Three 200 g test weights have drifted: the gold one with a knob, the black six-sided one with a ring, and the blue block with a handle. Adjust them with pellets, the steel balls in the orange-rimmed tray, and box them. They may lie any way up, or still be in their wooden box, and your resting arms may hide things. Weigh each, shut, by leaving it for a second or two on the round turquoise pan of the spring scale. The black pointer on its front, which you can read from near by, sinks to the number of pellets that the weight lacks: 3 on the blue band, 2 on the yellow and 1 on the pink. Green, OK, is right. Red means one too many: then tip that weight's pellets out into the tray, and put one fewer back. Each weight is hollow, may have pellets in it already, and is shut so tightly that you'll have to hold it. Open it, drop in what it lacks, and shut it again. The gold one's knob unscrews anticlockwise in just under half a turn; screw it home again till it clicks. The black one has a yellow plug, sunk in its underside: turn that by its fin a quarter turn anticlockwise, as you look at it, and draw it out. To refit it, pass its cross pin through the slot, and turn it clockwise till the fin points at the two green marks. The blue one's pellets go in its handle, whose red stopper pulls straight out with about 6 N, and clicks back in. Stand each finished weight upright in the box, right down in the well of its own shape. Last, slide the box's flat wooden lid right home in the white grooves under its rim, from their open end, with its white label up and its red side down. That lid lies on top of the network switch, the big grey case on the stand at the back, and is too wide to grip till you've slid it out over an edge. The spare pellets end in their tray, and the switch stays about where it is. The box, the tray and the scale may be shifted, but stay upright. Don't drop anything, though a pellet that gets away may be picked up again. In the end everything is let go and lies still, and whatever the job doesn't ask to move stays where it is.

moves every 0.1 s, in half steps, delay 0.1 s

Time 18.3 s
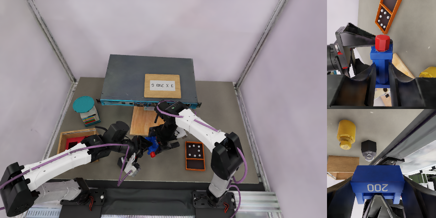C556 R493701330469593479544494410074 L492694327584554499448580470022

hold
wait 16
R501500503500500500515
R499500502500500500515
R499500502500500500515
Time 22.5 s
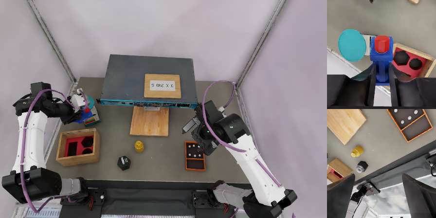C556 R535673328490592538569534437089 L409677362541576550552525418022

R524508506504504489500 L443504599450404495490
R523508508504506489500 L459516607450402495490
R519506506505504491500 L473540602450404495490
R514502503503504495500 L477556590451406493490
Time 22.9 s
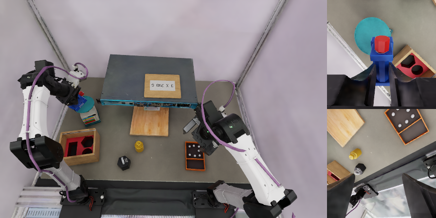C556 R537674328494592539571532437089 L399677382523585548581511442022

R508500502 L476566560456416496490
R503496502 L478566536460426498490
L487542502470448501490
L494516483478466502490
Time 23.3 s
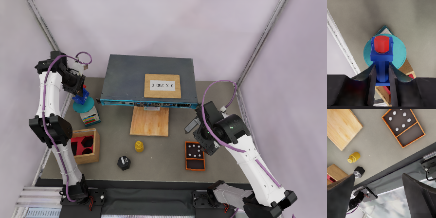C556 R538674328496592540570531436089 L396688398511592539596501472022

R496498500 L500498470485480503490
R496498500 L500488470489486503490
R496498500 L500488475493490505490
L500492479493492505490
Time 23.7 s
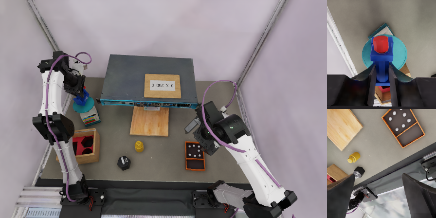C556 R538674328497592540570531436089 L396689397508593535598499480022

L500494479493494505490
L502494485494496503490
L500492491
L499494497
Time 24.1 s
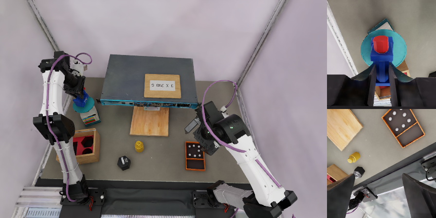C556 R538674328497592540570531436089 L396688395505595532599501483022

L497504501
L499512502
L501510503
L500510504
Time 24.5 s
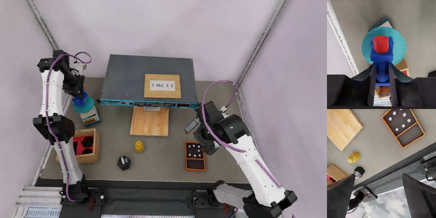C556 R538674328497592540570531436089 L396687394504594533599501484022

L500510504
L500510504
L501506503
hold
hold
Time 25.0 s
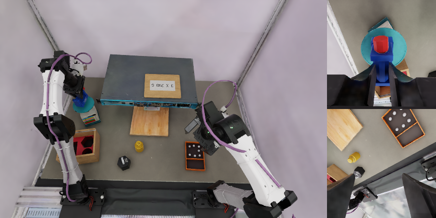C556 R538674328496592540570531436089 L396688394504595531599501484022

hold
L502512501
L503522502
L504522500
L503500502511502501490
L503482502515502502490
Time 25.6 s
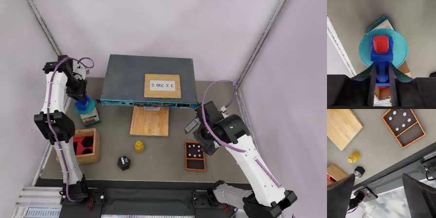C556 R538674328496592540570531436089 L396697394505596526599499484022

L503478502515502502490
L503482502511502501490
L503492502509502500490
L503498502509502500490
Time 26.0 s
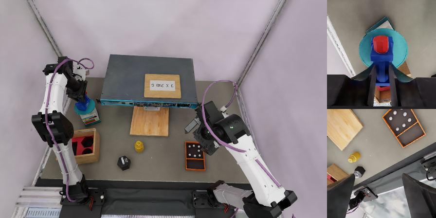C556 R538674329496592540570531436089 L396697394505596529599500484022

L503494502509502500490
L503482502509502500490
L503474502509502500490
L503472502509502500490
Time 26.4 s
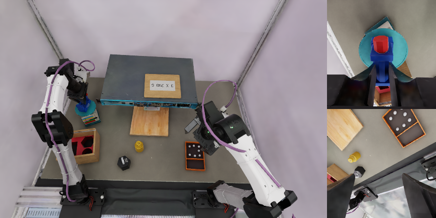C556 R538674329496591540570531436089 L396700394505596528599500484022

L503472502509502500490
L503472502509502500490
L503474502509502500490
L503478502507502499490
L503488504
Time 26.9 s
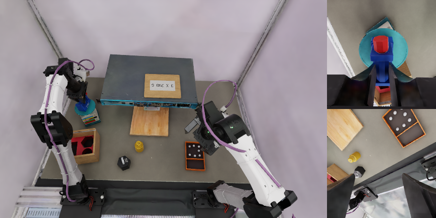C556 R538674329496591540570531436089 L396698394504595531599501484022

L503500504
L502506505
L502506505
L503506504
L503506504
L503506504
L503506504
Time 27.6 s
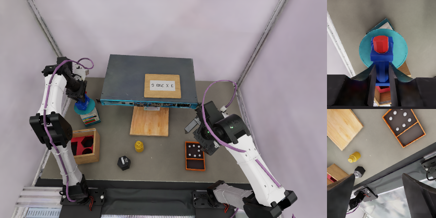C556 R538674329496591540570531436089 L396696394505594533599501484022

L501506503
L501506503
L502506501
L501506503
L501506503
L501506503
L500504500
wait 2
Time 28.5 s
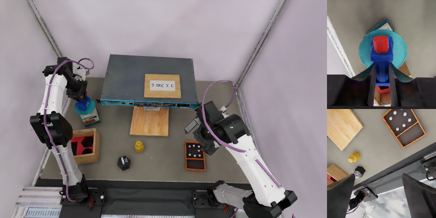C556 R538674329496591540570531436089 L396697394505595532599500483022

hold
L500498500500498500535
L500498500500498500535
L501498498500498500533
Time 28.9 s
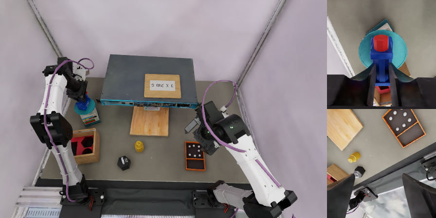C556 R538674329496591540570531436089 L396696395506594533599500483038

L496502495
L495504493
L495504493
L495504493
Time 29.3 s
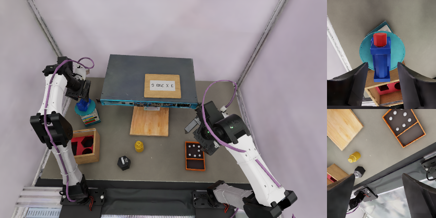C556 R538674329496591540570531436089 L397696395506594534598500483056

L495504493
L497504494
L497504494
L497504494
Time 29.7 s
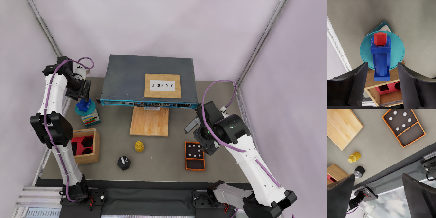C556 R538674329496591540570531436089 L397696395506594534598500483056

L497504494
L497504494
L497504494
L498504495
L498504495
L498502495
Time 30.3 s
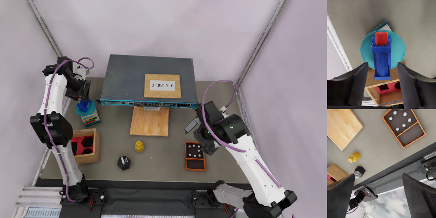C556 R538674329496591540570531436089 L396696395505594533599501483056

L500502496
L499502497
hold
hold
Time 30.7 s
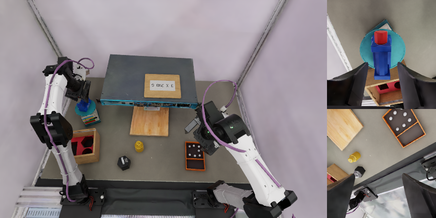C556 R538674329496591540570531436089 L396696395505594532599500484056

hold
hold
hold
hold
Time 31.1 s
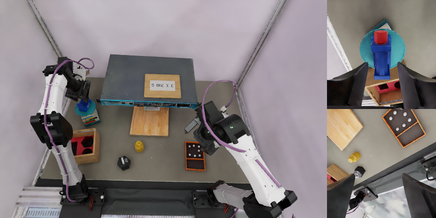C556 R538674329496591540570531436089 L396696395505594532599500484056

hold
hold
hold
hold
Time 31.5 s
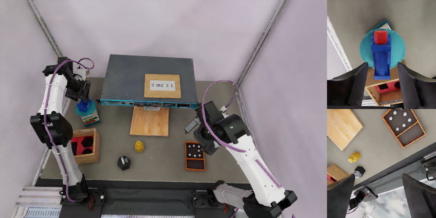C556 R538674329496591540570531436089 L396696395505594532599500484056

hold
hold
hold
hold
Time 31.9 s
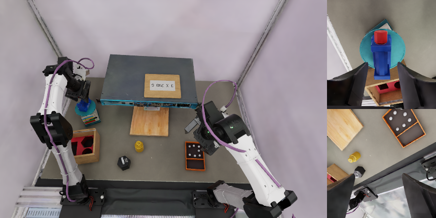C556 R538674329496591540570531436089 L396696395505594532599500484056

hold
hold
L501506503500500500488
L500512504500500500488
